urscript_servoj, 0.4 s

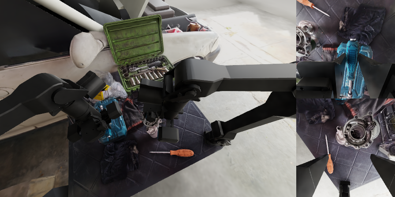R joints 3 83 75 -76 1 -2, 129 -163 172, 6 8 -99, 89 -46 2, 86. L joints 17 112 102 -77 15 121, 191 57 152, -18 -20 -96, -11 98 -18, 21. Camera 5 -46 572, 51 -21 -83, -38 -93 0
servoj([0.0540, 1.4441, 1.3021, -1.3254, 0.0136, -0.0341]) # right
rq_move(0) # right
servoj([0.2933, 1.9481, 1.7809, -1.3524, 0.2673, 2.1078]) # left
rq_move(194) # left

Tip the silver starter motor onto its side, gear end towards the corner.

servoj([0.0093, 1.5184, 1.4255, -1.3757, -0.0011, -0.0784]) # right
rq_move(224) # left
